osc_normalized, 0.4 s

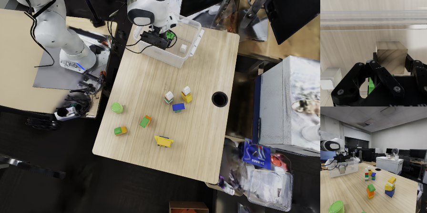R 462 89 43, 0 -1 -100, -95 31 0, 53. Camera 531 -458 876, -3 22 -98, 99 12 0

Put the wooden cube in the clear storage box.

[-0.002, -0.004, -0.003, 0.002, -0.003, 0.004, -0.74]
